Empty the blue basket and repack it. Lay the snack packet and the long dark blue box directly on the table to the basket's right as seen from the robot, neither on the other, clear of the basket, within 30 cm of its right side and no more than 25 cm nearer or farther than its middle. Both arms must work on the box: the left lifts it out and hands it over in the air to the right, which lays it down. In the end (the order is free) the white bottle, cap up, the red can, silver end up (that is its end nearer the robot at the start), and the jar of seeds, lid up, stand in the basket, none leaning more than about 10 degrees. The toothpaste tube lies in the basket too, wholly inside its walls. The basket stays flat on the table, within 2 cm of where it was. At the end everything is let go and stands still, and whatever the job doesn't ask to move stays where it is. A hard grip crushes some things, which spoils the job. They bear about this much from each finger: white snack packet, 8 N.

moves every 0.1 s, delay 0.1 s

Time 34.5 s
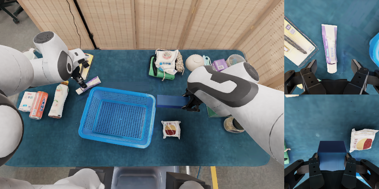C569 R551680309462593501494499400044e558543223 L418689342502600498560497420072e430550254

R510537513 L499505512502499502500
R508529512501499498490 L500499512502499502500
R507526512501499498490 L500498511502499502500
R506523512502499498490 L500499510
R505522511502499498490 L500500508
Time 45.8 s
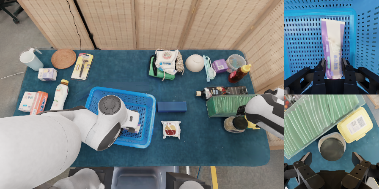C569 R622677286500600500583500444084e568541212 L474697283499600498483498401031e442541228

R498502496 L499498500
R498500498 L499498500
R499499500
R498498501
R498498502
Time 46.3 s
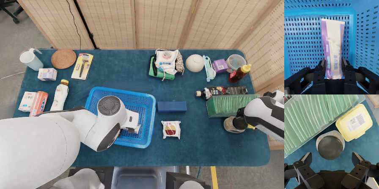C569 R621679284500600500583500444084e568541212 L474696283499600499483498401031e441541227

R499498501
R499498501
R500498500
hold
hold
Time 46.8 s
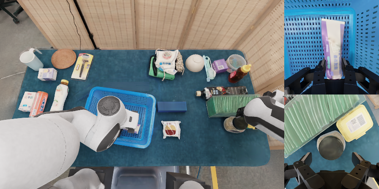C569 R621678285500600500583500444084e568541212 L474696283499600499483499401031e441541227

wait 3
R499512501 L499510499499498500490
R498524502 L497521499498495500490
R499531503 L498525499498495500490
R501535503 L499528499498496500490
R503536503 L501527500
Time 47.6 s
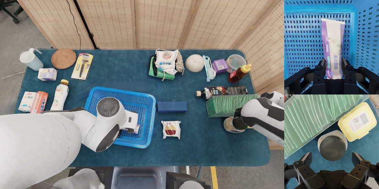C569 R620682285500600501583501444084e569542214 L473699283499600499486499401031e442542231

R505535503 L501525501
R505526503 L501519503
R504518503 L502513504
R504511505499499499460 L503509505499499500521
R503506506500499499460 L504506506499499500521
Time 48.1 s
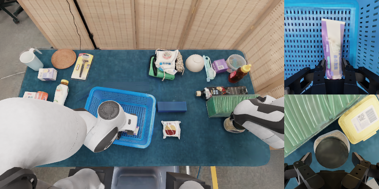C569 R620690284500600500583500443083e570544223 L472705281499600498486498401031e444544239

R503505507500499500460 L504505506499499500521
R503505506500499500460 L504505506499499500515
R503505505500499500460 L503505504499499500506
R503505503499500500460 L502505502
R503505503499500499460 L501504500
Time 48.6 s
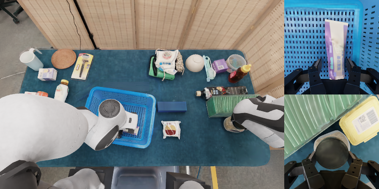C569 R620690285500600501583501444063e570544224 L473706283499600497487497401052e445545241

R503505503 L501502499
R503505502
R503505501
R502505500 L500498500
R502505500 L499498500
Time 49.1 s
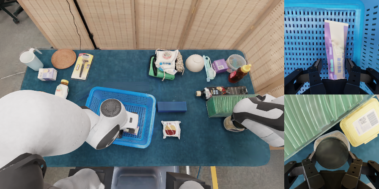C569 R620690285500600501583501444063e570544224 L473707283499600497487497401052e445545241

R502505500 L499498500
R502505500 L499498500
R502505500 L499483500
R502505500 L499468500
R502505500 L498457499
R502486499 L495442497
R501468498 L493432496499501501500
R493453497 L488433497499498502510
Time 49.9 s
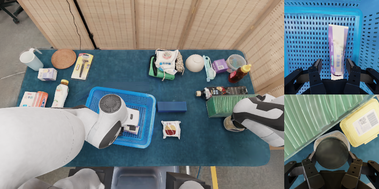C569 R621690286501600500584499445063e569543221 L474695285499600497489497401052e441542228

R484439496 L485436498498495502510
R471440496 L481451501497492503508
R460447494502502502490 L478465505496489504500
R454457493 L477476507495488504500
R450466490 L476485510494487505500
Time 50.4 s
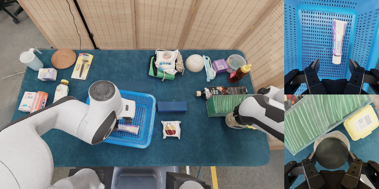C569 R615675288501600499584499445063e567541209 L469678288496600497497496400062e435540208

R449471490 L474490512493486506500
R448473490 L473492514493485506500
R460478489 L480496511493488505500
R461478490 L481497511493488505500
R461479490 L480498512492487506500
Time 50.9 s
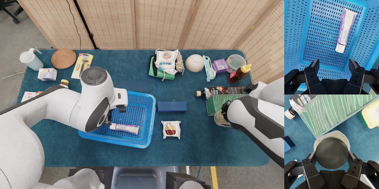C569 R598668288499600500584501446063e563541196 L461674293492599492514493401062e436540209

R456478491 L477498514492486506500
R464481491 L482498512492489505500
R462482491 L481498513492488505500
R460483492 L480498513492487505500
R454483493 L478498515492485506500
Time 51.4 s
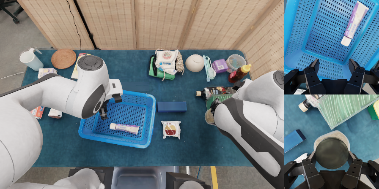C569 R584664289500600500584500446063e561541190 L454673298488598486530490405062e437540215

R463485493 L482498511493489504500
R461486494 L482498512492488504500
R461488494500503500490 L481498512492487505500
R456489495500503500490 L478497515492486506500
R465490494 L483498512493489505500
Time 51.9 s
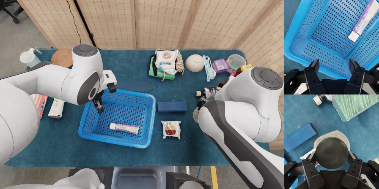C569 R569661290500600500584500446063e560542187 L446672304485597479546488412062e436540222

R464491496 L483498513492489504500
R463491497500503500490 L482498513492487505500
R458491499500503500490 L479497515492486505500
R466491499500503499490 L483498512493489504500
R465492501500503499490 L483498512492488504500
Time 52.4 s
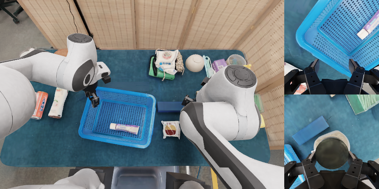C569 R554661291499600500584500446063e559542187 L439671309484595473560487421062e435541230

R464492504500503499490 L482498513492487504500
R459493506500503500490 L480497515491486505500
R467494506500503500490 L484497512493489504500
R465495508500503499490 L483498513492489504500
R464495509500503499490 L483498514492488504500
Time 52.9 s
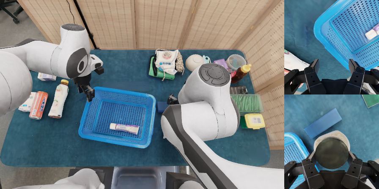C569 R539660292500600500585500447063e558541189 L431670314483592466572488432062e434543238

R458495511500503499490 L481497515492486504500
R466495509500503500490 L485498513493489503500
R464495510500503500490 L483499514493489503500
R463495511501504500490 L483500514492488504500
R458494512501504499490 L480500516492487504500
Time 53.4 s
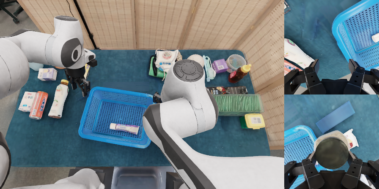C569 R525660295500600499585500447063e556540195 L424669320484590459582489444062e432546245

R466494510501503499490 L485501514493490503500
R464495511501503499490 L484503515493490502500
R463495511500503500490 L483504516493490502500
R459495513500503500490 L480505518492489503500
R467494511501503500490 L484504515493491502500
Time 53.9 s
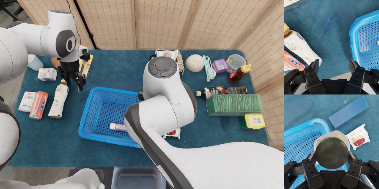C569 R509660297500600499585500447063e552540203 L416670326486587453591492458062e429550255

R465499511501503500490 L481507518493490502500
R464503512501504499490 L478510520493489502500
R467504511501504499490 L478510520493490502500
R472514511501503499490 L475513523493490502500
R479523511501503499490 L473516525493489502500
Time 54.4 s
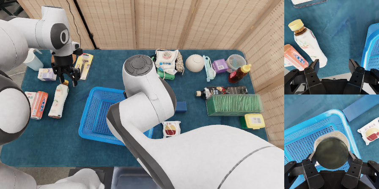C569 R496663299499600499584501446063e549541211 L407672332488585449595495469062e427556263

R487525511501503498490 L476516524493491501500
R492531510501502498490 L475518525493490501500
R495533509502502498490 L476518525493491500500
R496532509502502498490 L478517525494491500500
R498523508502502498490 L486513519495493499500
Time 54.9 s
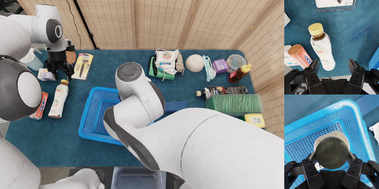C569 R490675300498600498584500446063e544543222 L395678340489582444598500481062e423565274

R500510507502502498490 L490511517495494498500
R501499507503502498490 L494509514495494498500
R502492508503502498490 L495508513496494497500
R503490507503502498490 L496508512496495497500
R503490507503502498490 L498507509497495496500
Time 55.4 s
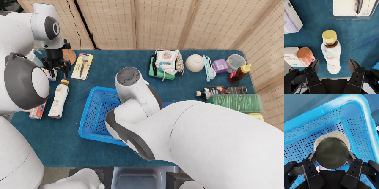C569 R489682300498600497584500445063e542545228 L388682346490581442599503487062e420574281

R504491506503502498490 L500506508497496496500
R504491504502501498490 L502506507497496495500
R505493502 L503505506497496495500
R505494500 L503505506497495495500
R505496499 L504505504497496495500
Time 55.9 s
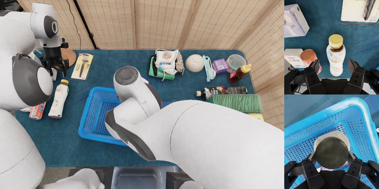C569 R488680302499600500583501444063e543545227 L385684349490580441599505490062e419578284

R505498498 L506504503497496495500
R503499497 L509503501498497494500
R502500497 L510502500498497494500
R501501497 L511501499498498494500
R500501498 L511501499498498494500
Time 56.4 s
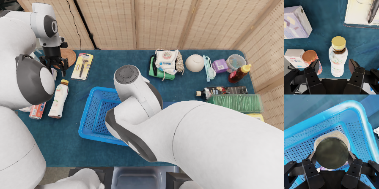C569 R489679302500600500583500444063e543545227 L384684350491579440599505491062e418581285

L509501499498498495500
L506501500499499496500
L503501500500500497500
hold
hold
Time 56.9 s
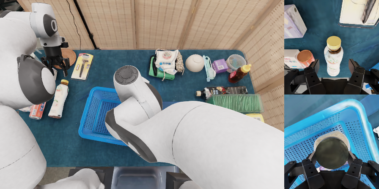C569 R489679302501600499583499444063e543545226 L386685350495579438600501494062e418582286

hold
hold
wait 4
R497512498499501501490 L499511497
R495524496498501502490 L499524495
R494529496498501502490 L499534494
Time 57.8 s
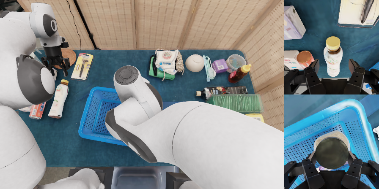C569 R490680301501600499583499444063e543545227 L386685350496579438600500493062e418583286

R493532498498501503490 L498542494
R493530501 L498542495
R493528503 L499538496
R494520504 L499533497
R494514504 L499529498
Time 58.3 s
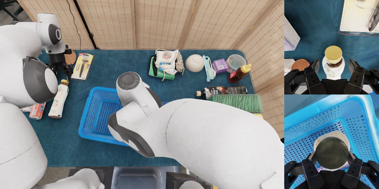C569 R489688299499600497583499444063e541547231 L386697347496578437600499493062e417587288

R495509505501501501522 L499521499
R495507505501501501522 L499515499
R495507505501501501522 L500509500
R496507503500501500516 L500506501
R497507502499501500507 L500506501
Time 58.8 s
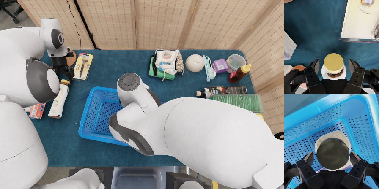C569 R489689300498600498583500444081e541548233 L386702347496578437600499492062e416589289

R497505502 L500506501
R498503503 L500505499
R498501502 L500503498
L500501498
hold
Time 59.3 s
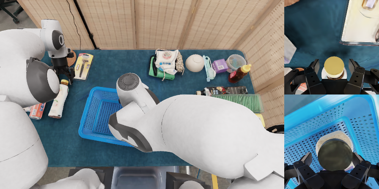C569 R488691301498600497582500443084e540549235 L386704347496579439600499492062e416589289

R501498499 L500497499
R501498499 L500497500
R501499499 L500497500500500500460
R501499499 L500497499500501500460
R501499499 L500498499499501500460
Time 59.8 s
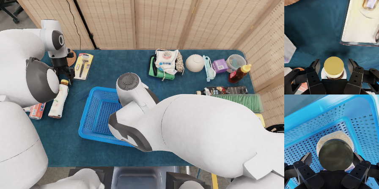C569 R488691301498600498582500443084e540549235 L386704347496579439600500493055e416589289

R501499499 L500499499499501500460
R501499499 L500500499499501500460
R501499499 L500501499499501500464
R501499499 L500501499499501500464
R501499499 L500501499499501500464
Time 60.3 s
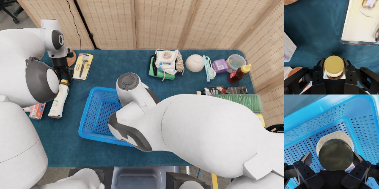C569 R488691301498600498582500443084e540549235 L386703347496579439600500493036e417588289

R501499499
R501499499
R501499499
R501499499
R501484499
R501469499
R502457499
R502449499
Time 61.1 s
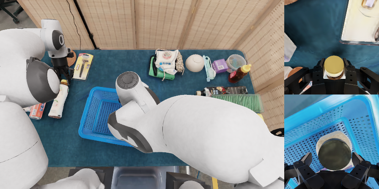C569 R488686301500600497582499443084e541547231 L386703347495579439600500493036e417587288

R509451499 L499487497507500498490
R517456498 L499473495515500496490
R529465498 L499460492523501494490
R538473497 L499448489528500492490
R546480496 L499443487530501491490
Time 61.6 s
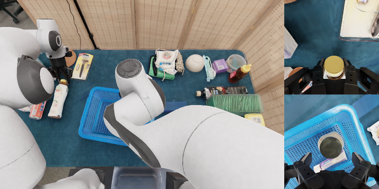C569 R493671302500600498582499442084e545543220 L386700347497585447600498491036e417580284

R550484495 L501443485530501491490
R539489494 L504455486523501493490
R538489494 L506459486522502492490
R539488493 L508460487523503492490
R532490494 L508466491519502493490
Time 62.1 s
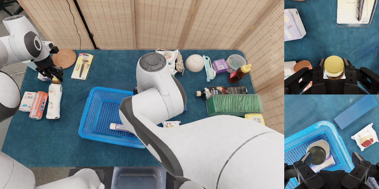C569 R508666302500600497582498442084e550541212 L384686343506596472599490488036e416560266

R536488495 L506463490521502493490
R539487495500498502500 L506462490523503492490
R532489495500498502500 L506466493520502494490
R535489495501498502500 L504465492521503494490
R538488495501498502500 L504464492523503494490
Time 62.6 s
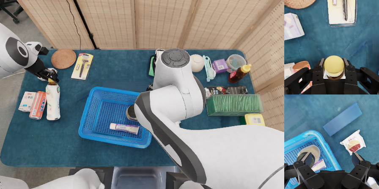C569 R522661302500600497582498442084e553540205 L385677338516598492597483480036e417550253

R532490495 L504468495520503495490
R537489495 L503467493521503495490
R540488496 L502466493523504495490
R534491496 L502470496520503496490
R538490497 L501469493521503497490
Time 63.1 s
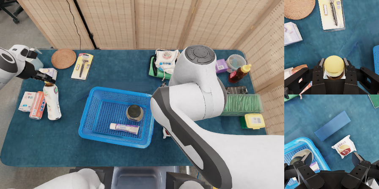C569 R534657302499600497581499442084e556540199 L385670334526596511593478470036e420545241

R540489496 L501468492523504497490
R533491496 L500471495520503498490
R537489497 L503467493519505498490
R540488497 L507463492518508498490
R533491497 L507465495515507498490
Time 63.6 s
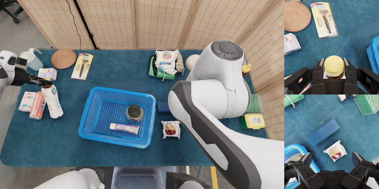C569 R547653301499600497581499442084e557540195 L387664331534590529589479459036e423542232

R522494497 L514458494514510497490
R511497498 L521451493512513496490
R503499498 L520453495511512496490
R501501498 L523449495510514496490
R501501498 L526447494510515496490
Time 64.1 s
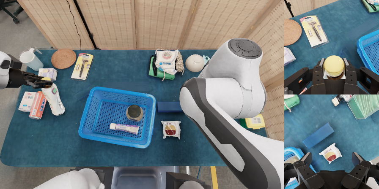C569 R554651301499600498581500442084e558541193 L393655328543584533580481444036e426541225

R501501498 L525451495509514496490
R501501498 L527449495509515496490
R501501499 L529449494509516496490
L525453495508515497490
L528454495508516497490
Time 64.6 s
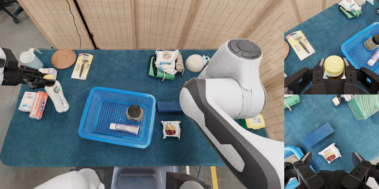C569 R554651301499600498583500444084e558541193 L404644324555578530566481427036e430540218

L530455495508517497490
L527459495507515497490
L531462494507515497490
L534464493507516497490
L532467493507515497490
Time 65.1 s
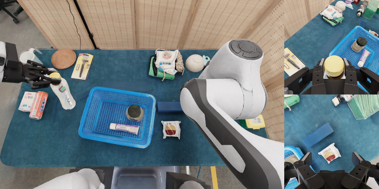C569 R554651300499600498583500444084e558541192 L417635321565573522548484414036e432540213

L536470492507515497490
L539472491507515497490
L539474491507514497490
L543478490507513497490
L545481489507513496490
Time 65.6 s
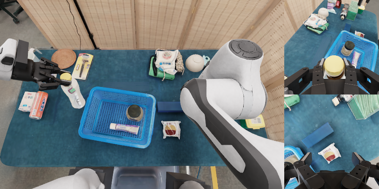C569 R554651300499600498583500444084e558541192 L431630317571569512528487405036e433540210

L549483488507513496490
L536484492506509497490
L536485492506508497490
L538485492507509497490
L542486490507510496490
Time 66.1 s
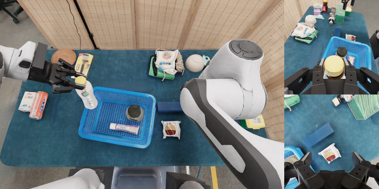C569 R554651301499600498583500444084e558541192 L445630313575566503512491401036e433540207

L537485492506508496490
L533485493505507497490
L528485494505506497490
L525485495505505497490
L522485496505504497490
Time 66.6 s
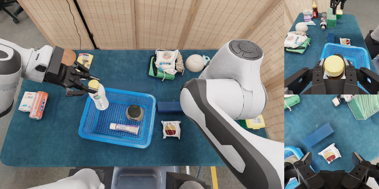C569 R554651301499600498583500444084e558541192 L458631310577564496499495400036e434541206

L519485497504504498490
L516484498504503498490
L514484499504502498490
L514484500504501498490
L513484500503501498490
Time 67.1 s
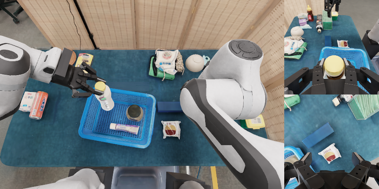C569 R554651301499600498583500444084e558541192 L463631308577563492493497400036e434541206

L513485499503501498490
L511484500503501498490
L508484501503500498490
L506484502503499498490
L504484502503498499490
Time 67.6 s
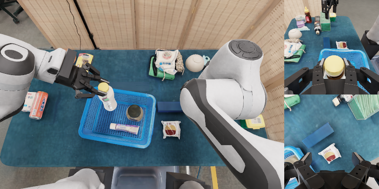C569 R554651301499600498583500444084e558541192 L466631307578562490490498401036e434541206

L504484502502498499490
L504484502502498499490
L503486502
L501490501
L499494501
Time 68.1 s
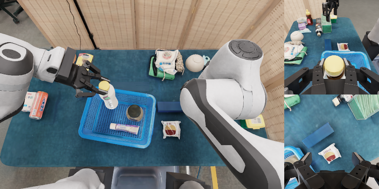C569 R554651301499600498583500444084e558541192 L467628308578562492490500401036e434541204

L498498501
hold
hold
hold
hold
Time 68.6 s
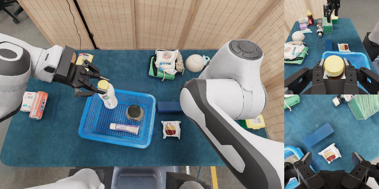C569 R554651301499600498583500444084e558541192 L467627308578562493492500400036e435541202

hold
hold
hold
hold
hold
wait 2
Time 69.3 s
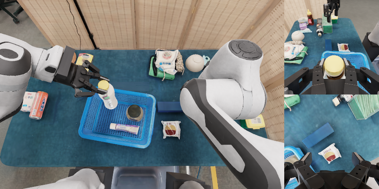C569 R554651301499600498583500444084e558541192 L467627308578562493492499400036e435541203

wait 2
L500514500501501499490
L500529500
L500530500501501498490
L500540500502500498490
L500546501503500497490
L500538501503500498490
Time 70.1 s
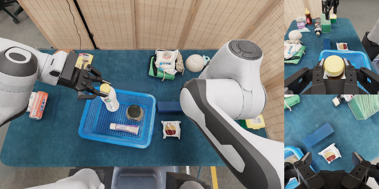C569 R554651301499600498583500444084e558541192 L467635307580560491490498400036e434540208

L500542500503500498490
L500544500503500499490
L500544500503500499490
L500543499
L500538498
